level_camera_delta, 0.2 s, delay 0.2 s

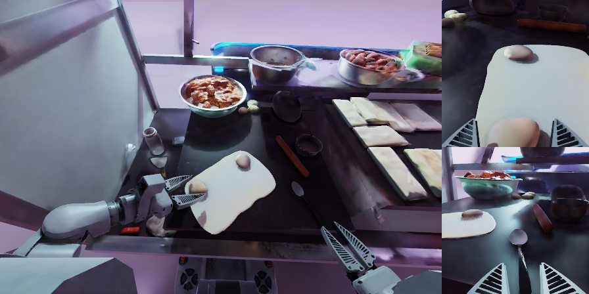R 338 547 123, -30 23 93, 95 0 31, 35. L -94 539 263, 67 52 53, 62 0 -79, 79. Base. Head 0 50. Camera 580, 0 77 64, 100 0 0

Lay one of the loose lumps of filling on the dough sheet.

R506488483500500500501 L490487494500500500492
